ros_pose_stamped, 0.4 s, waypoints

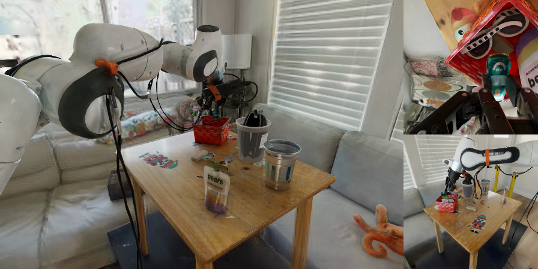R 817 180 127, 36 26 -90, -86 46 -21, 26. Camera 142 -454 402, 64 67 -38, 72 -70 -2
pose: {position: {x: 0.8173, y: 0.1804, z: 0.1275}, orientation: {x: -0.519, y: 0.824, z: 0.016, w: 0.227}}
gripper: {position: 0.0255}

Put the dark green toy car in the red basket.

pose: {position: {x: 0.8240, y: 0.1818, z: 0.0766}, orientation: {x: -0.519, y: 0.822, z: 0.012, w: 0.234}}
gripper: {position: 0.0000}
